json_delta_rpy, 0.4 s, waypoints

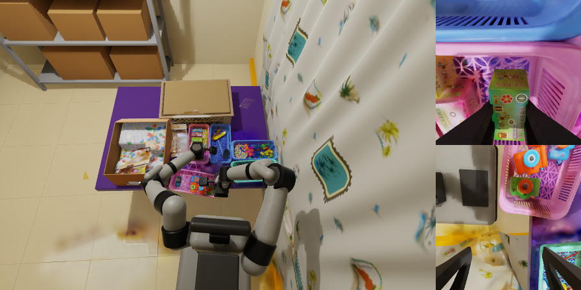R 263 9 154, 0 9 -100, 100 6 0, 75. L 492 155 25, 1 2 -100, -100 -10 -1, 26. Camera -118 8 1329, 48 2 -88, 9 -100 2

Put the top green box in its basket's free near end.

{"right": {"position": {"x": -0.3, "y": -0.5, "z": -0.7}, "rotation": {"roll": 0.0, "pitch": 0.2, "yaw": -0.1}}, "left": {"position": {"x": -0.3, "y": -0.8, "z": -0.1}, "rotation": {"roll": 0.2, "pitch": -0.4, "yaw": -0.1}, "grip": 0.47}}
